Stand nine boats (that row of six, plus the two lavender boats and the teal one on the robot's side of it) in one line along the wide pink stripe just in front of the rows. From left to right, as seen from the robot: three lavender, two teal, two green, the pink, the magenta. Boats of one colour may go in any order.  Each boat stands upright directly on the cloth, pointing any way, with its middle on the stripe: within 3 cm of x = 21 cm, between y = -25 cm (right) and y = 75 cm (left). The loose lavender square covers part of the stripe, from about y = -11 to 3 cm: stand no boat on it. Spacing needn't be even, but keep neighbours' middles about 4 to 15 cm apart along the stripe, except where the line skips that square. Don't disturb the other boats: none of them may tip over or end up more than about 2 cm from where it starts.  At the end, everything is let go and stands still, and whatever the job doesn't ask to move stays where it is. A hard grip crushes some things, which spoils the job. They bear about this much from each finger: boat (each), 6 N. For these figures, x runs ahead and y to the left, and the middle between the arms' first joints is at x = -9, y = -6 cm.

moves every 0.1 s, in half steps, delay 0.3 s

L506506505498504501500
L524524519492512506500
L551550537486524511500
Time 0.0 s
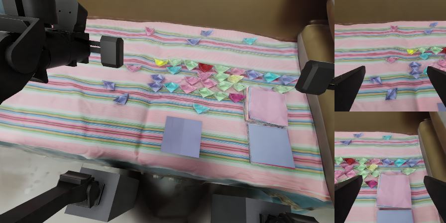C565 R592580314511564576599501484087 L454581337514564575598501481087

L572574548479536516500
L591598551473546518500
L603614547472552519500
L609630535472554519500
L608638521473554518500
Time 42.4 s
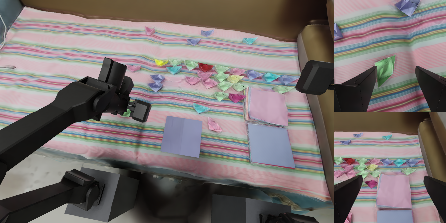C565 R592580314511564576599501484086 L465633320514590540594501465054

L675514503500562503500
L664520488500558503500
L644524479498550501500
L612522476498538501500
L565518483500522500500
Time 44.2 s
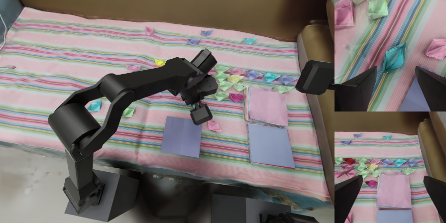C565 R592580314511564576599501484086 L528641325538592509528498404054

L512526503
L510524503
L508518504
L507516502
L506512501
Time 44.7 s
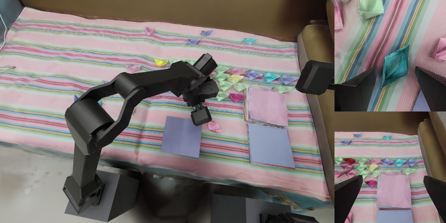C565 R592580314511564576599501484086 L531648326538592507522498403054

L503508500
L503502500
L500498500
L500496500500500500487
L500496500500500500487
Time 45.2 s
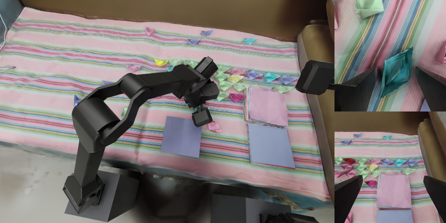C565 R592580314511564576599501484086 L532651326538592507522498403054

L500496500500500500492
L500496500
L501492502
L500490500
L500480500
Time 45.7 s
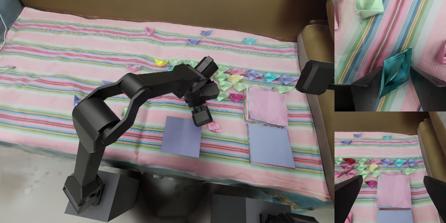C565 R592580314511564576599501484086 L532650326538592506523498403037

L500472500
L500468500
L500468500
L500468500
L500470500
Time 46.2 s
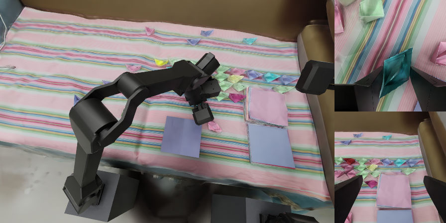C565 R592580314511564576599501484086 L532646326538592506523498403036

L499470498
L499468498
L500478500
L500490500
hold
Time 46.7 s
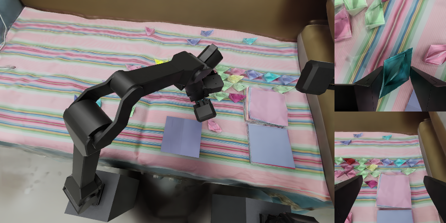C565 R592580314511564576599501484086 L532639326537592506523498403036

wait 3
L486498508500496500500
L451492525500484500500
L401488545500470500500
L354484555500456500500
L316486549501446502500
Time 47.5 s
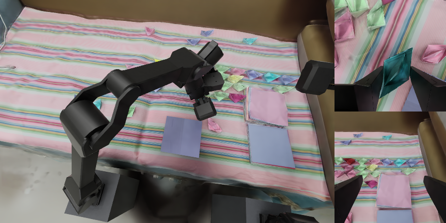C565 R592580314511564576599501484086 L530636327537592507524497403036

L296488532501438502500
L288498508500434500500
L294504483502434499500
L310512461502436499500
L337518448501442502500
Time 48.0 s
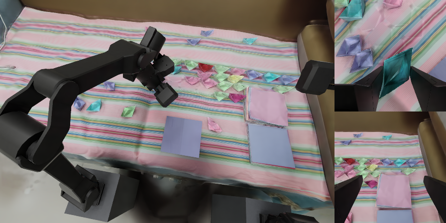C565 R592580314511564576599501484086 L489632337530593523563499423036

L371522445501450502500
L408518452501462502500
L446512468500478500500
L480504487500492500500
hold
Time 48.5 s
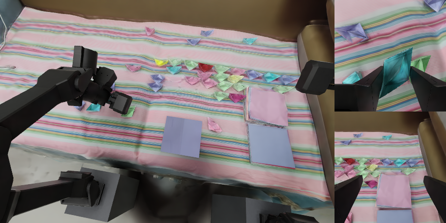C565 R592580314511564576599501484086 L448635326514592536593500462036

hold
hold
hold
L500512500
L500524500
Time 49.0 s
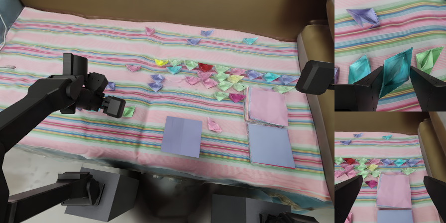C565 R592580314511564576599501484086 L444636323512592537595500469036

L501530502
L500532503
L500528503
L500524500
L500522500
L500518500
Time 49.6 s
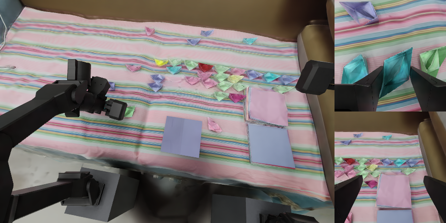C565 R592580314511564576599501484086 L444642323512592537595500469036

L501512502
L501506502502500499517
L500502500500500500517
L500500500500500500508
hold
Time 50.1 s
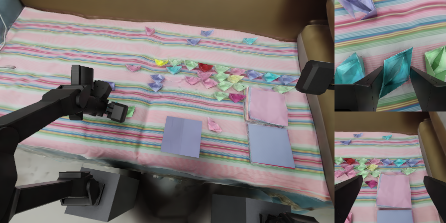C565 R592580314511564576599501484086 L444647323512592537595500469041

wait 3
L500496500
L498490497
L498480494
L497474490
L496472488
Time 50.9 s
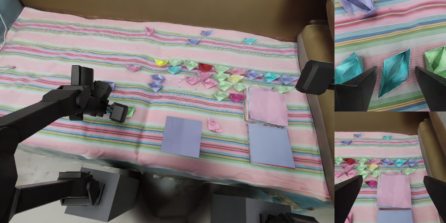C565 R592580314511564576599501484086 L444646323512592537595500469053

L496472488
L499474488
L497472490
L497472490
L496472488
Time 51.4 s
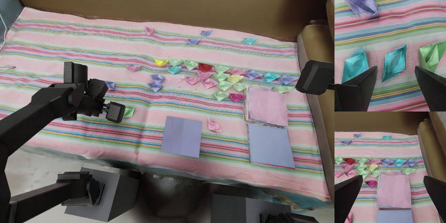C565 R592580314511564576599501484086 L443641321512592537595500469053

L498480491
L499492498
hold
hold
hold
